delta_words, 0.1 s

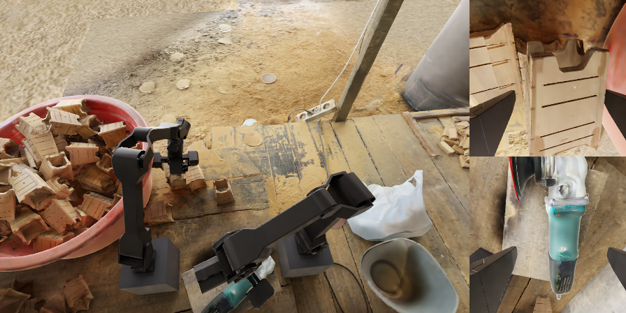R 3 747 117, 1 100 0, 61 -1 -79, 86. L -275 876 546, -25 97 1, -95 -24 -21, 86. Camera 1009, -2 83 56, 100 2 0

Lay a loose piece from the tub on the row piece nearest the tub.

R right 0 L up 1 near 2 tipaway 0 close 1
